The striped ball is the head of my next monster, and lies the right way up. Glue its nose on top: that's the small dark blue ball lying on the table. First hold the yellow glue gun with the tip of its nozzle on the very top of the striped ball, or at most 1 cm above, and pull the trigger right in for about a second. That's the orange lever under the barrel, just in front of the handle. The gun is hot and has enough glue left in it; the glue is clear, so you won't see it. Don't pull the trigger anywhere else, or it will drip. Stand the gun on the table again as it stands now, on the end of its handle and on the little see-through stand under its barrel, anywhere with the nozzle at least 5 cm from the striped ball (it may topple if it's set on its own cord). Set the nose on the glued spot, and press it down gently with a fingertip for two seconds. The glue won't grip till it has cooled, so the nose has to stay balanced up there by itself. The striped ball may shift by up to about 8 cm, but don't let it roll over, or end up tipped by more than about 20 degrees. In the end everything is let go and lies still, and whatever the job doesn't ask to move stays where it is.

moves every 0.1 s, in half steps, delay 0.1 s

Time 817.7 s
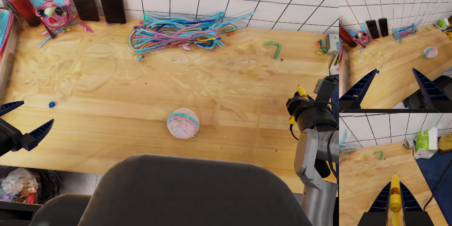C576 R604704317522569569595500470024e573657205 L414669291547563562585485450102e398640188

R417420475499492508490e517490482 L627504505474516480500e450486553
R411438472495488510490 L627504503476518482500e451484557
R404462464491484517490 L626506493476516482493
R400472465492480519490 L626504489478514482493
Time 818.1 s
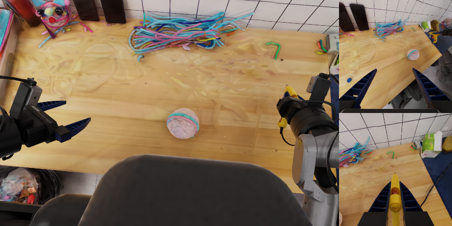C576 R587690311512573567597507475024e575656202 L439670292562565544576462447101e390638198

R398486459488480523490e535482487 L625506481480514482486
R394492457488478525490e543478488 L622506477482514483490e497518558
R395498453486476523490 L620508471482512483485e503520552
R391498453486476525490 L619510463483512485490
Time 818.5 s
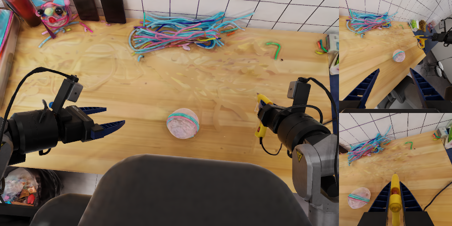C576 R565687303489578561597523488024e580653200 L464672288573562529566445449085e389643209

R392496455486476525490e528484502 L621510459483512485485
R390494458486478525490e537480505 L623508457485512485490
R394496457488476523490 L618508453485512485487
R390494458488476525490 L618508453483510485491
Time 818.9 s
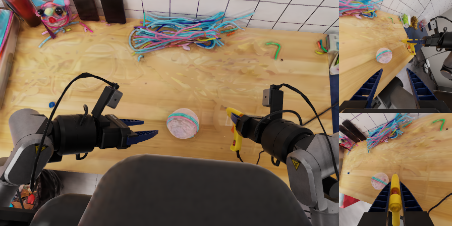C576 R543687293465580549592540500024e584651201 L488674280581557517557433452066e396650217

R417496467492482521490e521488510 L591508464487508489495
R442498477493488515490e533480509 L564504474491506491500
R477502488496494504490 L529504489496502496500
R490498497 L512502497
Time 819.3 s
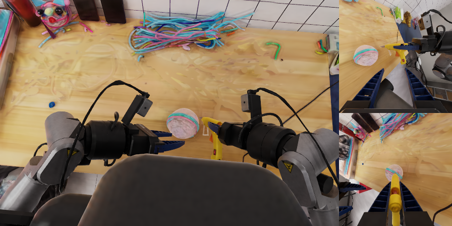C576 R528686287451577540586551507024e587650203 L504676274585552508550425456060e404656220

hold
Le492496505
Le493496507
hold
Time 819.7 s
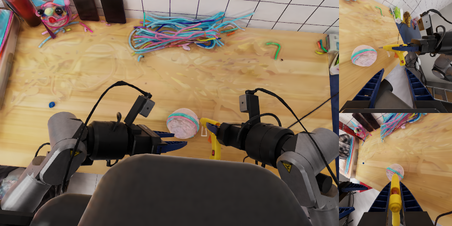C576 R527686287450577539585552507024e587649203 L505676274585552508550425456060e405656221

hold
hold
hold
hold
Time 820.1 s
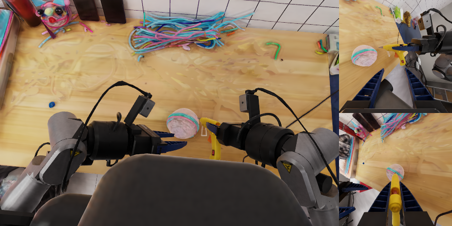C576 R527686287450577540585552508024e587649203 L505676274585552508550425456060e405656221

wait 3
R490502501 L508508501
R478502500 L516516501
R460504500e512496521 L532528501
R448506501e515494531 L542540500
R460512500 L546542500
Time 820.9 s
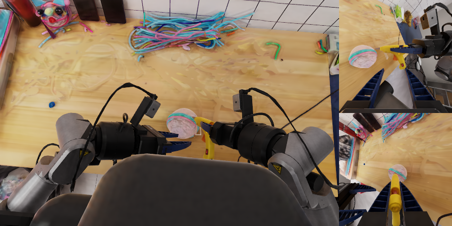C576 R522687287450577540585552506024e587650205 L509680274585552508550426456060e407658221

R474514498 L546540500500498500500
R490514499e515490509 L542530502
R496512498e525482510 L538522501
R502508498 L528514502
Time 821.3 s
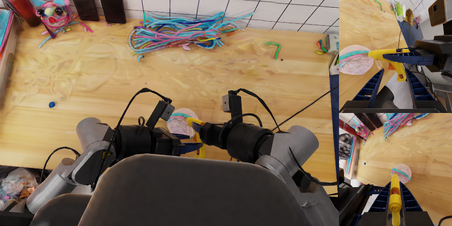C576 R517689287450577540585552507024e589649208 L517688274585552509551426456060e414661221

R502504500 L520510500
L510504501
Re508494505 L504500502
Re508494505
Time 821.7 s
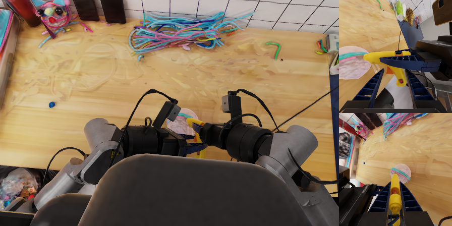C576 R517689287450577540585552508024e591648209 L520690274585552509550426456060e417662222

hold
hold
hold
hold
R500500500 L502498500500500500481
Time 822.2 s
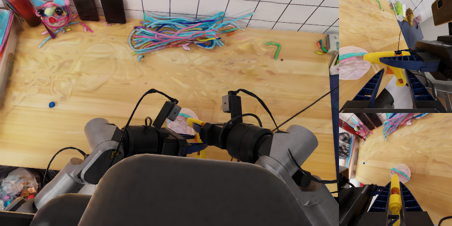C576 R518689287450577540585551508024e591647209 L520690274585552509550426456060e417662222

R498498500 L502498500500500500481
L502494498500500500474
R500498498e515488509 L502494498500500500481
Re517486509 L500496500500500500486
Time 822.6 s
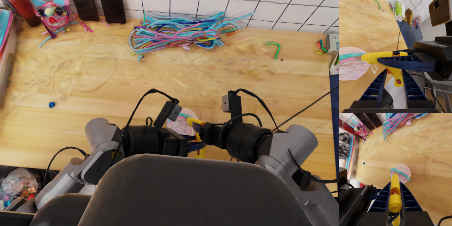C576 R518689288450577540585552507024e592647209 L521689274585552509550425456040e417662222

L502496500500500500486
L500498500500500500486
hold
hold
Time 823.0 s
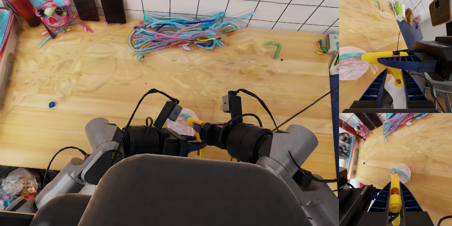C576 R518689287450577540585551508024e593645210 L521689274585552509550425456040e418662222

hold
hold
hold
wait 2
L500500502500500500515
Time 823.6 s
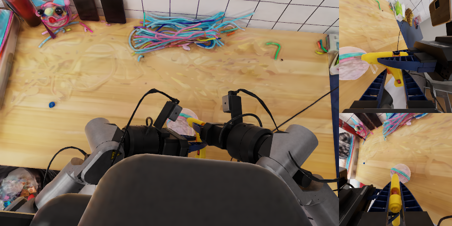C576 R518689287450577540585551508024e594645210 L521689274585552509550425456040e417662222

L498502502500500500515
L488496501500500500516
L478492498500500500506
R506498499 L449480496
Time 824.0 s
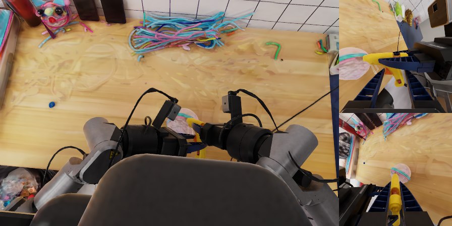C576 R518689287450577540585552508024e594645210 L520688275585552509550426456057e416661222

R510496499 L425470493
R528492500504500496490 L402480505505498508500
R544492500507500491490e530468481 L391496512509498511500
R553504509518500480490e522476474 L378516523513496515500
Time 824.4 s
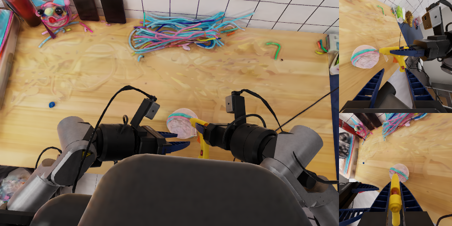C576 R521688287451577541586550509024e595643209 L504683275584553511552428454059e405656219

R554518519526498472490 L370530532516496517500
R544528520529496467490 L366538534516496519495
R544534524533496465490 L366540534516494521495e462458459
R536538521529496469490 L366540534516494521495e472462458
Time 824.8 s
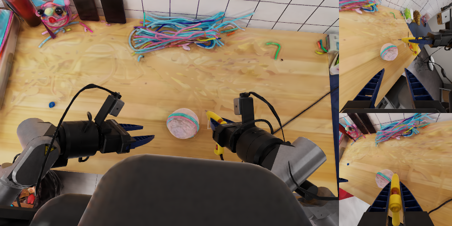C576 R533691293468576556595527518024e596641203 L479687281577560519560441446056e392646212

R536544519525498470490 L366538532514494519500
R527550514520500476490e447528450 L364538534516494519500
R519558508515500483490e439530447 L364538534516494519500
R512566501507502491490 L364538534516492517500
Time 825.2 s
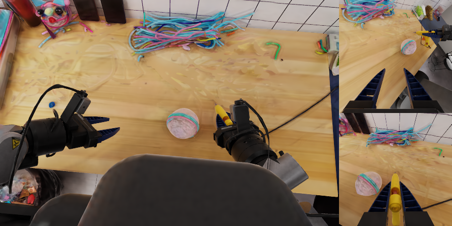C576 R539700297481569570597504523024e589645194 L453694288568567530568457440053e387639206

R508568499 L364538534516492517500
R504554498e454518478 L366538532516494519494
R504538498e454518478 L366536534516494519494
R504518500 L366534534516494517495e507512507
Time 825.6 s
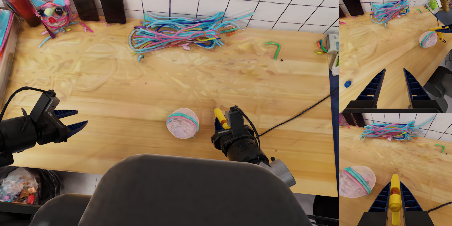C576 R540711298483568571597500523024e581649189 L426701296558570540574475437049e385636204

R504508500 L367534536518494517500e507518515
Re473508486 L371532536517494515500
Re464510483 L373532535515492515500
L404524529511494511500
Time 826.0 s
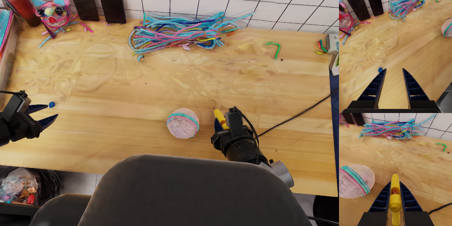C576 R540713298483568571597500523024e576651187 L399708303548571551577493437046e386638208

R504500498 L434518520509496507500
Re477506490 L469508509
Re475506490 L490504503
hold
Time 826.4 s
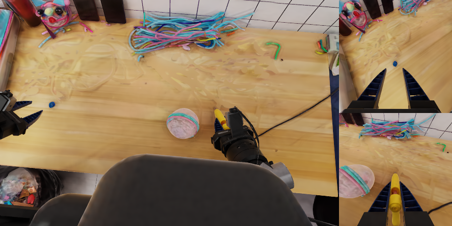C576 R540713298483568571597500523024e573651186 L387711306543571556579501438046e386640212

hold
hold
hold
hold
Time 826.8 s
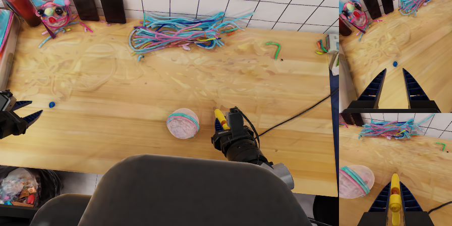C576 R540713298483568571597501522024e572652185 L387711306543571556579501438046e386640212

hold
hold
hold
R500504500 L507514507
R500506500 L511530515
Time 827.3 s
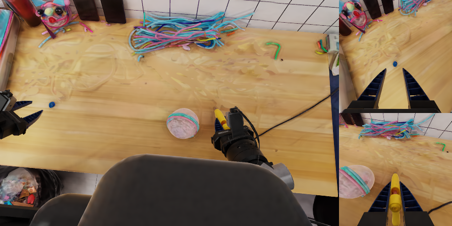C576 R540713298483568571597501522024e571652185 L387712306544570556579500438046e386640213

R500512500 L518552524
R500516502e467508493 L523564532
R500516502500500498533e461510491 L520552526
R502512500500502500533 L512536519
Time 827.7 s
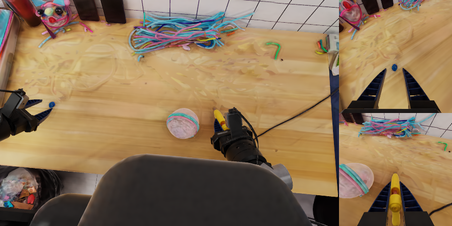C576 R540715298483569571597500523026e569652185 L391722311544570556579500438046e390645219

R502508500500500500531 L503522510500500502485
R502508498500500500512 L505516506500500500485
R502500496e483500491 L500508504500500500473
R503494492e481498486 L500502502500500500481
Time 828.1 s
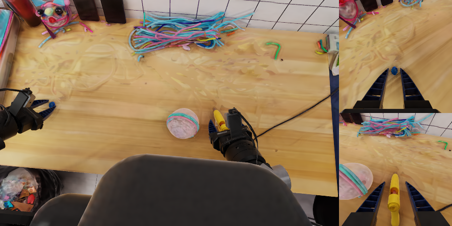C576 R540716298483568571597500523059e566653184 L392726313544570556579500438028e391647223

R508476473 L500498500500500502490
R510460457
R513442443
R514430436 L496502498
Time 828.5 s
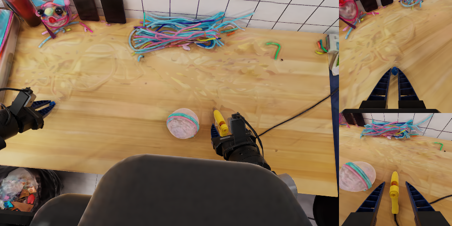C576 R542709292483568571597500523060e565649178 L393726313544570556579500438017e392647223

R514442449e491460445 L498502498500500500506
R511460461e482470457
R508482479
R503496492
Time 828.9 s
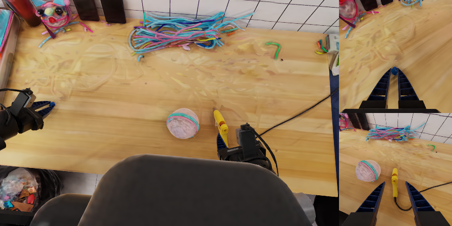C576 R544699283483568571597500523060e564643168 L392726313543571556579500438017e392647223

hold
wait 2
L506486499500502500500
L512474499500504500500
L548454494500518502500
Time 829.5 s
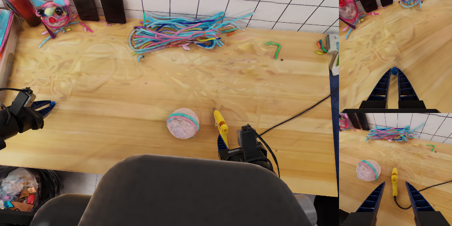C576 R544699283483568571597500522060e564642167 L394724313544570556579500438017e391646222

L579440489500530502500
L607432486500538502500
L615432484500542502500
L623434483500544502500
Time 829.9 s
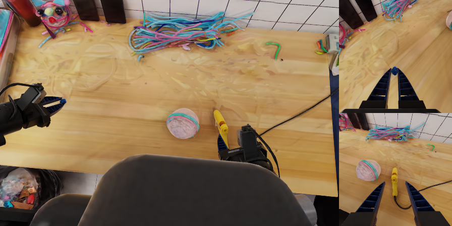C576 R544699283483568571597500522060e564642167 L411712312555570546564500423017e388643219

L621436483500542502500
L625442485502542500500
L627450485502540500500
L631464482500538502500
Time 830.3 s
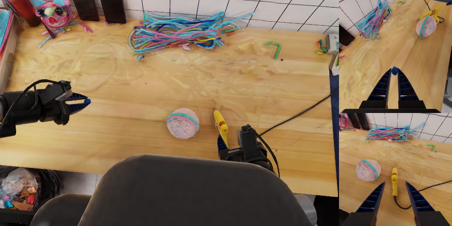C576 R544699283483568571597500522060e564642167 L436700308565570528540499408017e386641224

L633472480502538502500
L637484478502538500500
L640490475502536500500
L644494475502534500500
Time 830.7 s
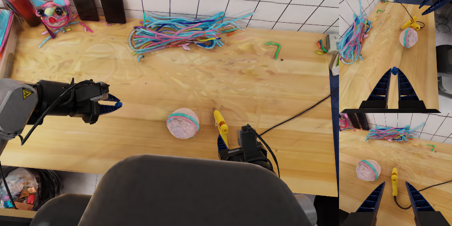C576 R544699283483568571597500522060e564642167 L462695304570571511515500401017e391644236

L644496475502534500500
L642498475500534500500
L640498475500534500500e572506586
L629502479500530500500e571500578
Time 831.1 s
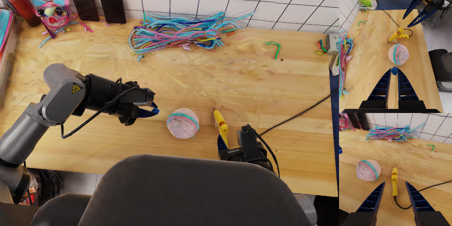C576 R544699283483568571597500522060e564642167 L491695299571571494492500400017e403649250

L613508480502528500500
L569514488502518500500
L534516495500508500500
L508514501
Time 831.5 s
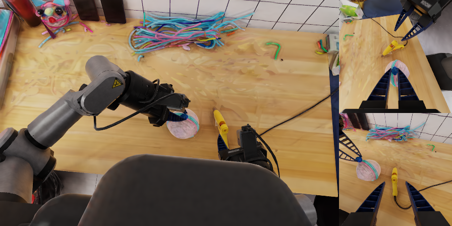C576 R544699283483568571597500522060e564642167 L509696295569570483477500403017e415649261

L504504500e497492508
Le493490509
hold
hold
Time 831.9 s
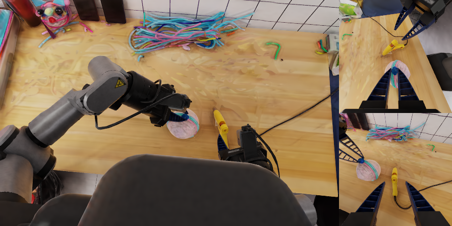C576 R544699283483568571597500522060e564642167 L510697295569570483476500403017e415649262

hold
L500506500
L500510500
L500514500
L500518500
L500516500
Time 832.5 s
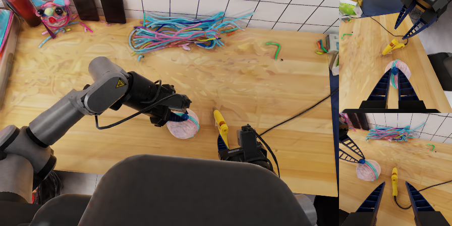C576 R544699283483568571597500522060e564642167 L510699296569570483476500403017e416649262

L500510498e495494507
L500506498500500500514e493492507
L496504500500500502508
L498502500500500500513
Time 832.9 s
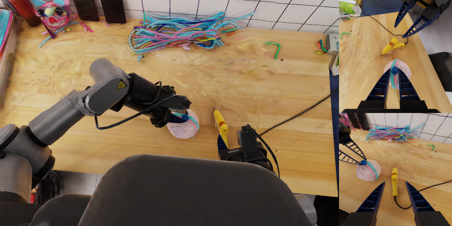C576 R544699283483568571597500522060e564642167 L510701295569570483476500403024e415648262

L498500500500500500507
L498500500500500500505
L500502500
hold
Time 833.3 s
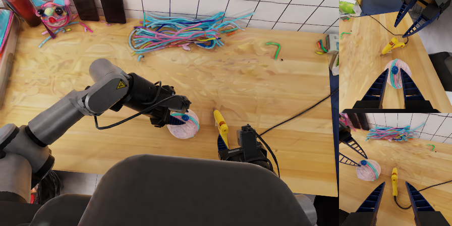C576 R544699283483568571597500522060e564642167 L510701296569570483476500403033e415648262

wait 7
L502494500
L506490497
L512482497500500498491
L514478495500502496491
L510482497500502496479
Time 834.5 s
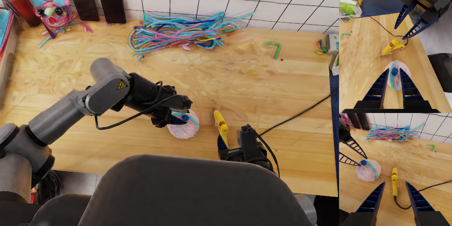C576 R544699283483568571597500522060e564642167 L511699295569570483476500403028e415648262

L506488499500500498484
L504494500502500500482
L502496500502500500490
L498502502
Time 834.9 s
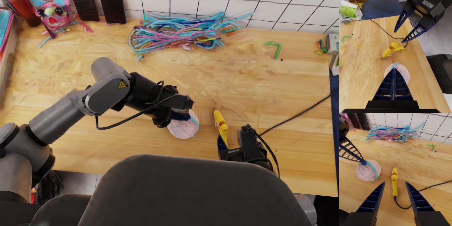C576 R544699283483568571597500522060e564642167 L512697295570569482476500403001e415648263

L494506503500500504500
L492508503
L492508503502500504500
L490508503
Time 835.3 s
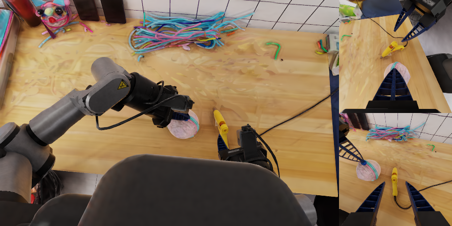C576 R544699283483568571597500522060e564642167 L512698295569570483476500403000e415648263

L492506503502500504500e493490509
L492506501e493490509
L492506501
L494504501
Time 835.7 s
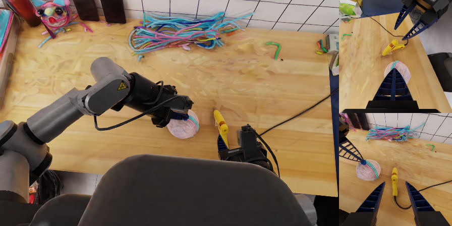C576 R544699283483568571597500522060e564642167 L511699295569571484476501403000e414647264

L496504500
L496504500
L494504501
L494504501
L496504500
L496504498
L496504498
L498504498
L498504498
L498504498
L498504498
L498504498
L498504498
L498504498
L498504498
L498504498
L498504498
L498504500
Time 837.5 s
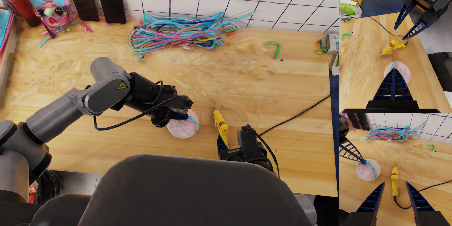C576 R544699283483568571597500522060e564642167 L511699295569571484476501403000e414646264

L498504498
L498504498
L498504500
L498504500
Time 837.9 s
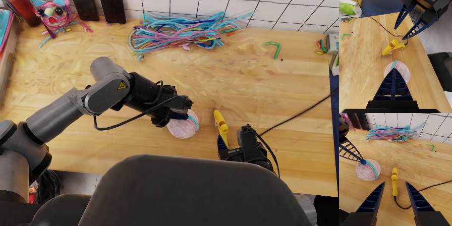C576 R544699283483568571597500522060e564642167 L511699295569571484476501403000e414646264

L498504498
L498504498
L498504498
L498504498
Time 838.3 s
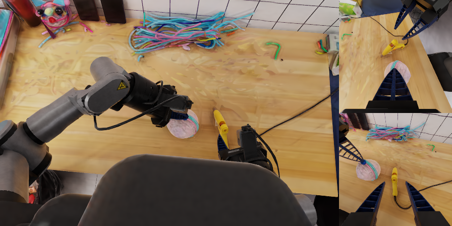C576 R544699283483568571597500522060e564642167 L511699295569571484476501403000e414646264

L498504498
L498504500
L498504498
L498504498
